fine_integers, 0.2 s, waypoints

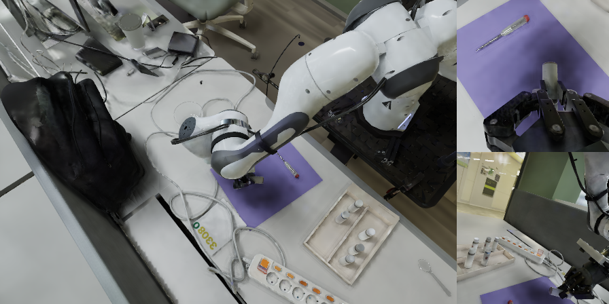R 541 -143 65, -36 39 -85, 71 70 2, 23. Camera 835 95 983, -29 -35 -89, -75 66 -1
54149,-14253,6477,-10034,-24137,-3172,2267

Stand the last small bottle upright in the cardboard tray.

53692,-14189,7097,-9980,-23954,-3001,3
